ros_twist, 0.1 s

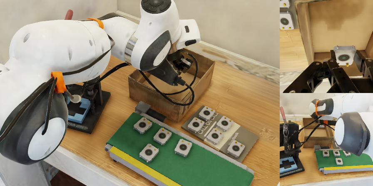R 849 8 148, 39 3 -92, 0 100 3, 37. Camera 149 -369 899, 54 40 -74, 59 -81 0

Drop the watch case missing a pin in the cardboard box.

twist: {linear: {x: 0.000, y: -0.005, z: -0.130}, angular: {x: 0.00, y: 0.00, z: 0.00}}
gripper: {position: 0.020}
